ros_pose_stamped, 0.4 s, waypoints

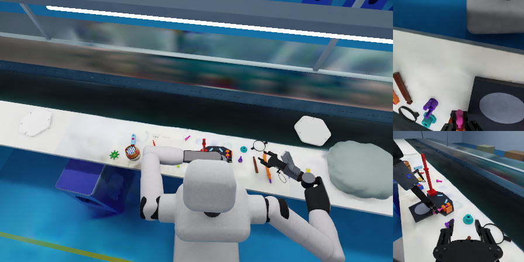R 337 -311 162, 63 70 -33, 75 -66 0, 45. L 349 -122 33, 30 -35 -89, 2 93 -36, 14. Camera -113 34 1297, 47 3 -88, 2 -100 -2
right_pose: {position: {x: 0.3368, y: -0.3111, z: 0.1621}, orientation: {x: -0.745, y: -0.335, z: -0.527, w: 0.236}}
right_gripper: {position: 0.0454}
left_pose: {position: {x: 0.3489, y: -0.1215, z: 0.0334}, orientation: {x: -0.017, y: 0.972, z: -0.182, w: 0.149}}
left_gripper: {position: 0.0143}

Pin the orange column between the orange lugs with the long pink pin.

right_pose: {position: {x: 0.3369, y: -0.3112, z: 0.1619}, orientation: {x: -0.745, y: -0.334, z: -0.527, w: 0.236}}
right_gripper: {position: 0.0456}
left_pose: {position: {x: 0.3422, y: -0.1214, z: 0.0334}, orientation: {x: -0.016, y: 0.971, z: -0.183, w: 0.151}}
left_gripper: {position: 0.0000}
